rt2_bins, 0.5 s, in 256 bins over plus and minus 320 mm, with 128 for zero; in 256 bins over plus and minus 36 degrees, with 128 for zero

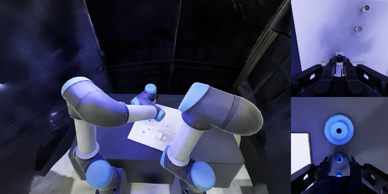R 434 -363 33, 0 0 -100, -33 -95 0, 31. L 465 -3 46, -2 1 -100, -33 -94 0, 12. Camera -120 5 932, 65 3 -76, 2 -100 -2

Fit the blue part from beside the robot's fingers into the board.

0 128 128 128 128 128 128 172 128 128 128 128 127 128 255
